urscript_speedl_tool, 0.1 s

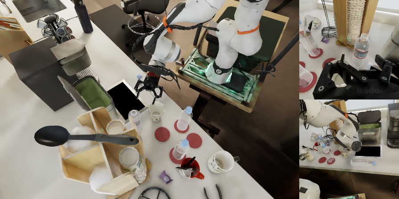R -26 747 439, -31 45 -84, -94 0 35, 88. Camera 923, 0 85 52, 100 0 0

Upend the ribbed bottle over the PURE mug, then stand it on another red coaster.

speedl(in_tool([-0.001, 0.015, 0.021, 0.00, 0.00, 0.00]), a=5)
rq_move(0)
